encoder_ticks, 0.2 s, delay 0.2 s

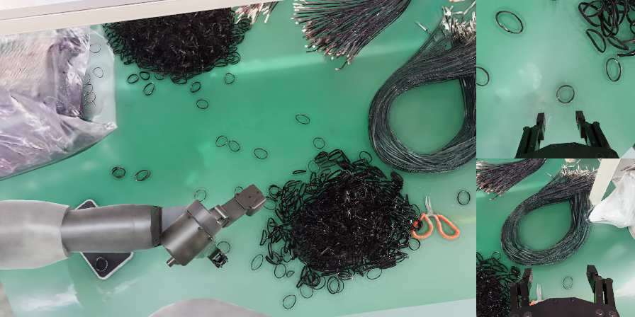R joints -5 18 22 -115 -10 56 47, 471 -332 213, 78 20 -59, 26 -97 2, 72. L joints -27 47 69 -122 -119 51 77, 228 126 38, 7 -5 -100, -51 -86 1, 42. Camera 123 37 896, 33 10 -94, 30 -95 0
1993,2253,2295,736,1939,2683,2588,72,1741,2585,2828,663,690,2628,2927,42

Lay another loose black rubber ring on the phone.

1993,2253,2295,736,1939,2683,2588,72,1677,2547,2886,699,662,2608,2941,43
